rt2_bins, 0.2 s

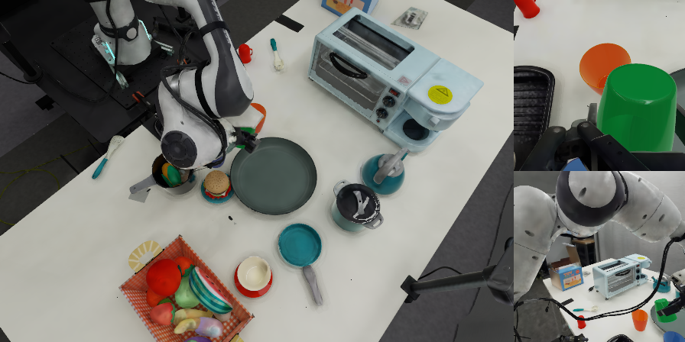R 571 -38 138, -19 67 -72, 98 10 -16, 71. Camera 926 -401 880, -29 35 -89, 76 66 1

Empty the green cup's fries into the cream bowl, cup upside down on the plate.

0 149 131 121 137 122 134 161
